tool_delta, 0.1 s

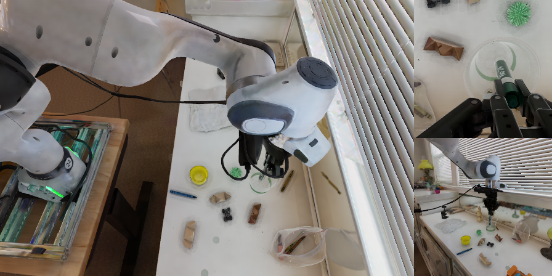R 165 613 314, -2 100 3, 6 -3 100, 18. Camera 764, 0 83 55, 100 0 0

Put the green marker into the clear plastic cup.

R500496524503498500482
